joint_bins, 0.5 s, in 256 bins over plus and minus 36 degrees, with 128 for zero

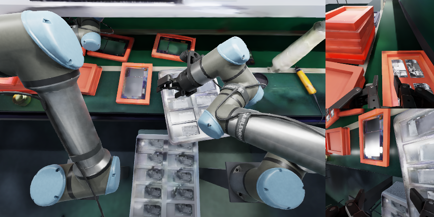R joints -41 -88 -132 -22 114 55, 340 -5 172, -1 57 -82, 0 -82 -57, 88. L joints -80 -131 -91 -44 144 -85, 659 555 76, -8 81 -58, 100 10 0, 35. Camera 64 5 751, 34 1 -94, 1 -100 0

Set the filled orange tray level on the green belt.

done
